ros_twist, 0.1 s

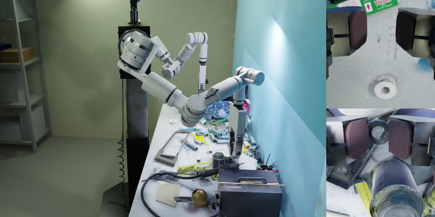R 502 -395 66, 1 -1 -100, -5 -100 1, 22. L 439 206 156, 0 0 -100, -20 -98 0, 38. Base. Camera 1 -1866 884, 8 94 -34, 100 -9 0

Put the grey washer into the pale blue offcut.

right_twist: {linear: {x: -0.051, y: 0.120, z: 0.028}, angular: {x: -0.02, y: 0.00, z: 1.33}}
right_gripper: {position: 0.021}
left_twist: {linear: {x: 0.000, y: 0.000, z: 0.000}, angular: {x: 0.00, y: 0.00, z: 0.00}}
left_gripper: {position: 0.038}
cmd_vel: {linear: {x: 0.000, y: 0.000}, angular: {z: 0.02}}
